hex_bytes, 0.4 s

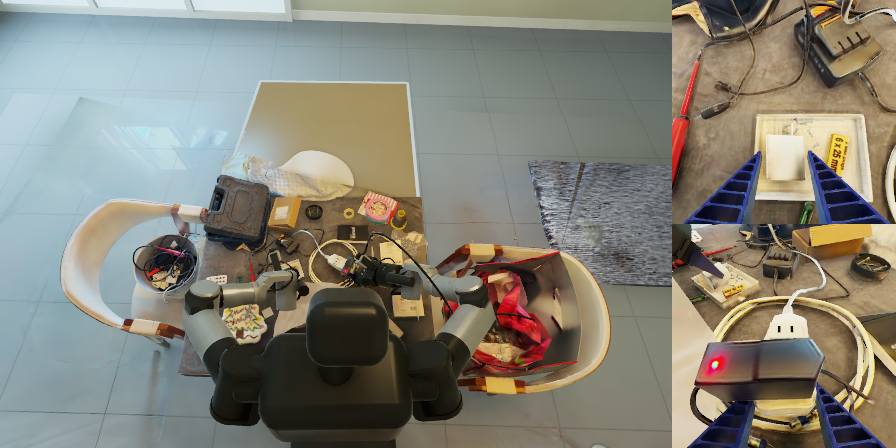R 39 1349 532, -76 51 39, 45 -1 89, 52. L -229 1370 516, -21 81 54, 93 0 36, 45. Camera 1401, -1 88 47, 100 1 0

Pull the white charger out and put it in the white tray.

7838098DC800800800E6B8018097FF7FD81B801913
